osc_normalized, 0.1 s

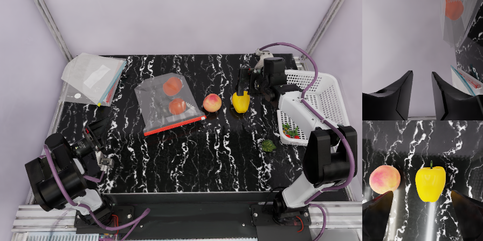R 449 -224 158, 77 19 -61, 14 -98 -13, 88. L 297 303 151, 60 -80 -1, 11 10 -99, 30. Camera -166 45 941, 51 -1 -86, -1 -100 0

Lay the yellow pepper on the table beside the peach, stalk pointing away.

[-0.001, -0.001, -0.003, 0.000, 0.000, 0.000, -0.99, 0.000, 0.000, 0.000, 0.000, 0.000, 0.000, 0.32]
